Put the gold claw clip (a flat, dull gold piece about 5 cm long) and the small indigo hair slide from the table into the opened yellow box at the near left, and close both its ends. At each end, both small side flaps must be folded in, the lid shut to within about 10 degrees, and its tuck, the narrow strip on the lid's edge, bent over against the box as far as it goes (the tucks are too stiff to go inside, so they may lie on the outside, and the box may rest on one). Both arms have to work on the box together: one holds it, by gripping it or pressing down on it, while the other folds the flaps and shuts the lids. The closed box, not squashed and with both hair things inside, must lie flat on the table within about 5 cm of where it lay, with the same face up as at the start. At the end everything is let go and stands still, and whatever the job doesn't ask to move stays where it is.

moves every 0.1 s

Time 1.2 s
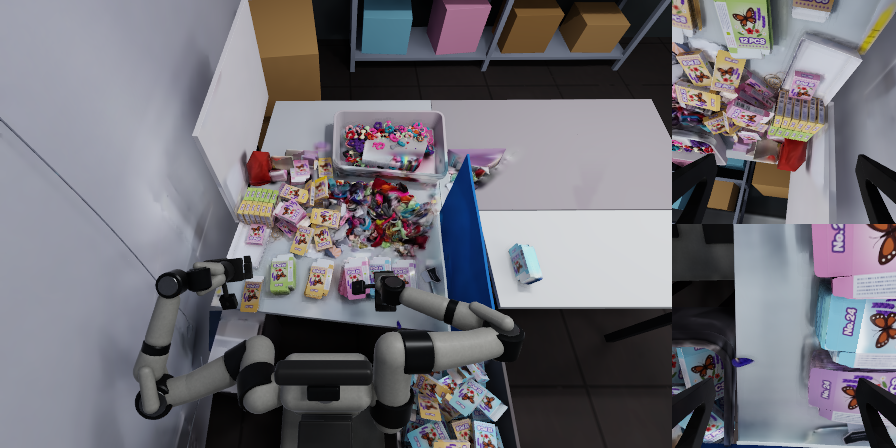C560 R533792346500600501501499600089e588705293 L415749358506585553401512493089e383739266

L490512524497499495500e497498517
L491514523497499495500e498497517
L492517522496500495500e498497517
L494521520495500496500e499497517
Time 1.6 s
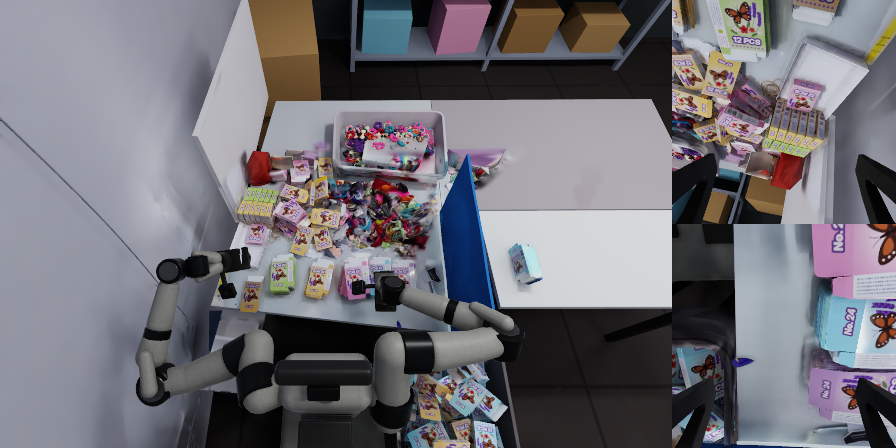C560 R533792346500600501501499600089e588705293 L412757366511587548402517491089e382738272

L496522519495500497500e499495517
L497522517495501498500e499494517
L498525514494501498500e500494517
L500526511493502499500e500493517
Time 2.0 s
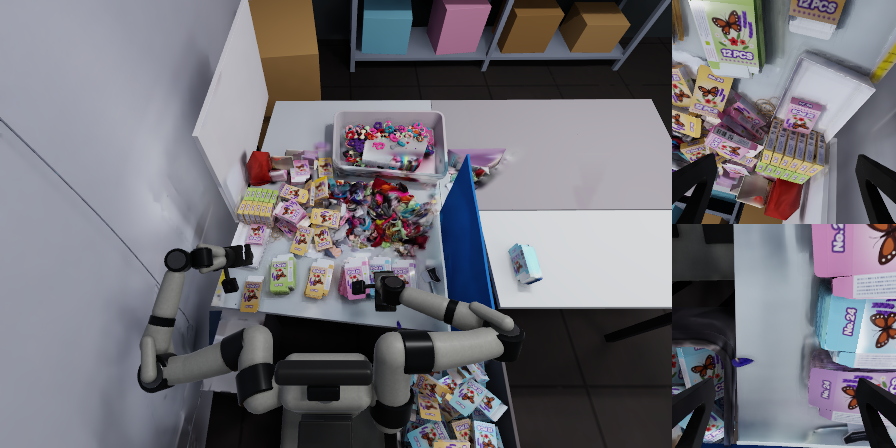C560 R533792346500600501501499600089e588705293 L411770373513591538402518490089e382737280

L501528508492503500500e501492517
L502527505493503501500e501492516
L502527502493503502500e501492514
L502528498492504502500e502491513
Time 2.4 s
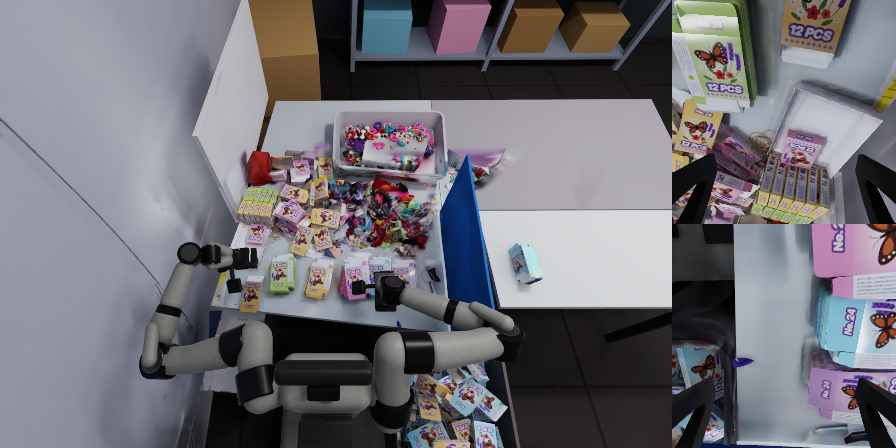C560 R533792346500600501501499600089e588705293 L413783373513596526401515493089e382734286

L501527495492504502500e502491512
L501524493493504503500e502490511
L500523491493504504500e502490510
L499523489493504504500e502491509
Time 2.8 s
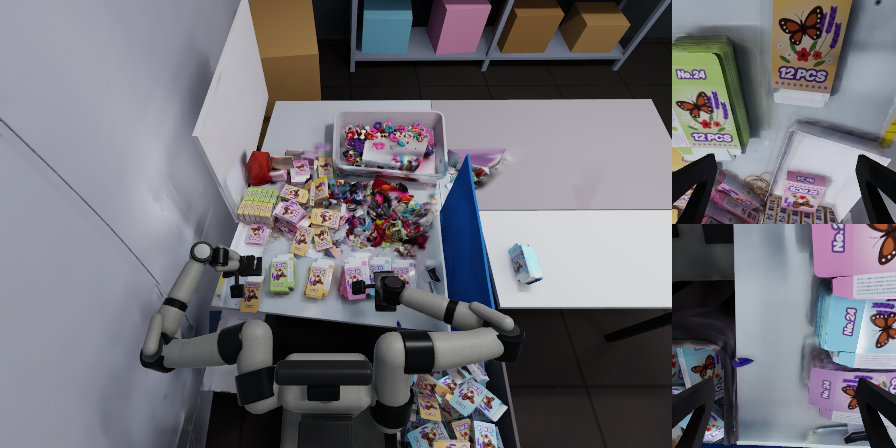C560 R533792346500600501501499600089e588705293 L414794369509599515400509498089e383730290

L497521489493504504500e503491508
L497518488493505504500e503491508
L496515488494504504500e502492506
L496512489495503503500e501493504
